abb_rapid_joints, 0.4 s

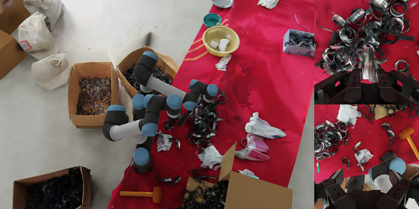R joints -194 -115 68 -45 -90 28, 226 -149 1321, 4 -2 -100, -66 -75 -1, 85. L joints -209 -86 95 -96 -89 24, 509 107 1003, -3 5 -100, -80 -61 -1, 19. Camera 98 -733 2726, 2 46 -89, 100 -7 -1
T_ROB_R: MoveAbsJ [-193.8,-114.8,67.9,-45.4,-90.4,27.5], vmax, fine, tool0;
T_ROB_R: g_MoveTo 84.9;
T_ROB_L: MoveAbsJ [-209.1,-86.2,94.6,-95.7,-88.6,23.6], vmax, fine, tool0;
T_ROB_L: g_MoveTo 18.6;

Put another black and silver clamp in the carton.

T_ROB_L: MoveAbsJ [-182.9,-94.9,97.6,-90.8,-89.4,24.1], vmax, fine, tool0;
T_ROB_L: g_MoveTo 0.0;
